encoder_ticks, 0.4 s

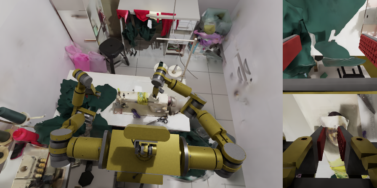R joints -30 107 -154 69 49 -108 3, 459 -73 244, -1 -1 -100, -93 35 0, 18. L joints -122 -84 109 -116 -24 144 -34, 405 435 225, -2 2 -100, 2 -100 -2, 83. Camera -40 21 1326, 42 2 -91, 8 -100 1
1702,3267,293,2832,2601,817,2087,18,663,1091,3287,728,1775,3685,1662,83

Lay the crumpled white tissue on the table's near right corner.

1728,3267,312,2845,2617,791,2096,15,663,1091,3287,728,1775,3685,1662,83
